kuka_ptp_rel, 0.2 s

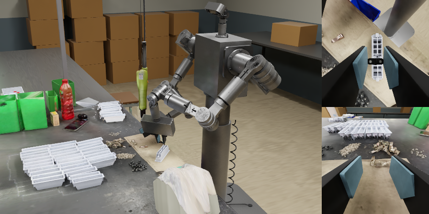R joints 130 -99 -23 75 -20 -91 -68, 413 -53 65, 91 4 -42, 5 -100 1, 42. L joints -135 -90 150 -77 -62 91 69, 376 123 92, -28 -33 -90, -76 65 0, 23. Camera 942 1678 871, -32 -88 -34, -94 34 0

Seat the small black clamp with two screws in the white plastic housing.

R: GRIP(42.1)
L: PTP_REL {A1 0.23, A2 0.08, A3 -0.01, A4 -0.23, A5 0.02, A6 -0.10, A7 -0.06}
L: GRIP(17.0)
